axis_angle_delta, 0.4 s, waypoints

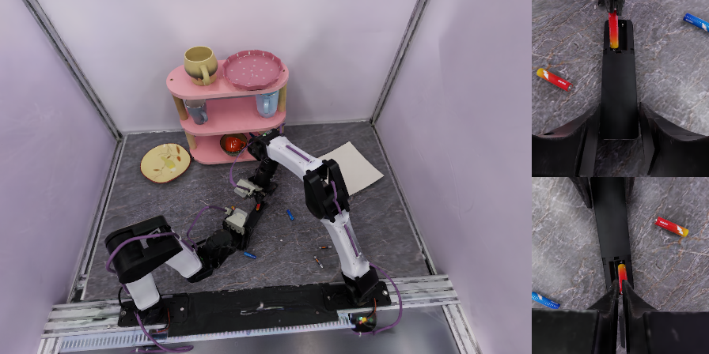R 322 -26 68, -44 38 -81, 64 77 1, 3. L 244 24 25, 79 -52 -32, -55 -83 0, 38. Camera -176 -25 925, 57 -3 -82, -7 -100 -1

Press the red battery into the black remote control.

right position: 0.1 0.2 -0.8; rotation: 0.40 -0.45 -0.80 2.9; gripper: 0.3
left position: -0.1 0.0 -0.2; rotation: 0.81 0.50 -0.32 1.9; gripper: 0.0
